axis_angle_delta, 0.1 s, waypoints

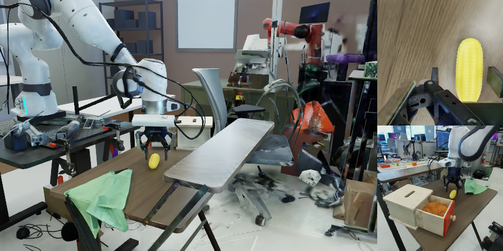R 648 38 31, 1 0 -100, -86 -51 -1, 65. Camera 1297 -723 418, -54 80 -26, 83 56 0

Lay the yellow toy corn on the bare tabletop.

position: -2.2 -0.3 8.0; rotation: 0.73 0.69 0.03 0.9; gripper: 7.5
